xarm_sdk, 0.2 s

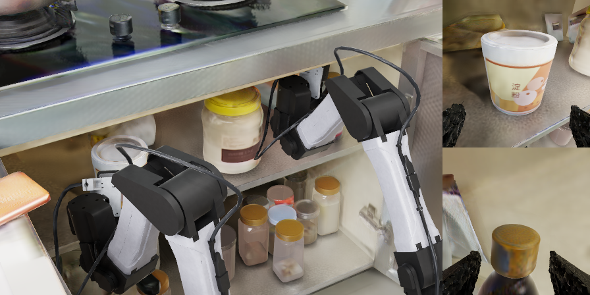R 513 -350 125, 38 -92 5, -92 -38 8, 64. L 424 204 77, 88 -47 -12, -47 -88 2, 94. Camera -601 515 861, 75 -39 -54, -48 -88 -2
right.set_servo_cartesian([512.6, -350.2, 125.1, 57.3, -84.4, 55.0])
right.set_gripper_position(579)
left.set_servo_cartesian([424.5, 204.0, 76.7, 171.9, -83.3, -19.8])
left.set_gripper_position(846)

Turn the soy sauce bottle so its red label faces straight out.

right.set_servo_cartesian([497.7, -325.2, 140.1, 20.1, -85.4, 97.5])
left.set_servo_cartesian([424.4, 204.0, 76.8, 171.9, -83.3, -19.8])
left.set_gripper_position(850)
